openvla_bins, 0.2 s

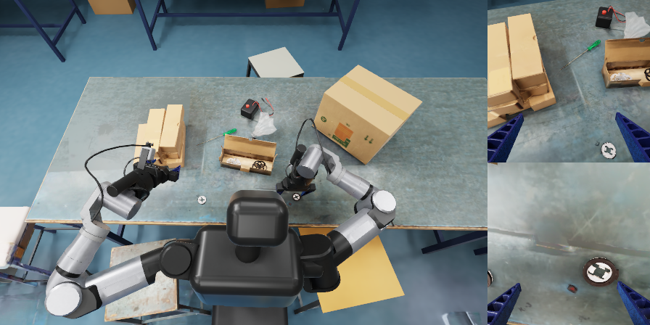R 213 144 1145, -13 48 87, 99 2 14, 103. L -297 4 976, 25 -41 88, 96 23 -17, 103. Camera 1112, -2 -49 -87

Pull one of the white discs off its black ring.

135 127 128 127 140 121 255 128 128 128 128 128 128 255
